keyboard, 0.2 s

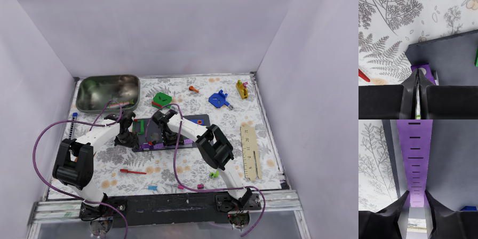R 14 947 386, 8 100 -3, -17 4 99, 23. L -212 933 351, 0 100 -2, 21 2 98, 0. Camera 966, 1 88 48, 100 -1 0

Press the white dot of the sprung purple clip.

R> s5 e1 x23
